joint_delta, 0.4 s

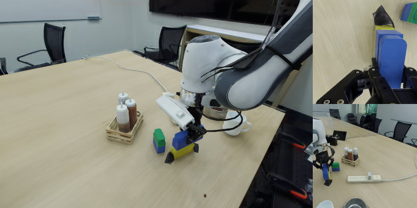R joints 29 25 -4 -126 2 150 133, 495 231 88, -2 0 -100, 93 -36 -2, 31. Camera 356 613 505, 49 -66 -57, -79 -62 4

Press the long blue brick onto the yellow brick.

R498519501502503526497469
